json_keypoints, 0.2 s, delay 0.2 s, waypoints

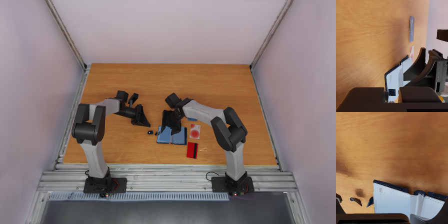R 261 13 26, 0 40 -92, -8 -91 -40, 54. L 297 110 47, -3 -87 -50, -8 -50 86, 0. Camera -141 14 947, 50 -1 -86, -1 -100 1
{"right": {"points": [261.9, -35.0, 136.2, 264.5, 47.1, 41.2, 258.4, -20.9, 11.4]}, "left": {"points": [301.1, 213.8, 106.9, 296.2, 105.0, 55.5, 297.8, 115.0, 38.3]}}

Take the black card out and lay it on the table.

{"right": {"points": [257.6, -56.9, 143.1, 261.2, 33.0, 56.2, 256.5, -28.1, 21.4]}, "left": {"points": [297.0, 196.7, 95.2, 288.0, 88.5, 43.2, 288.2, 98.6, 26.0]}}
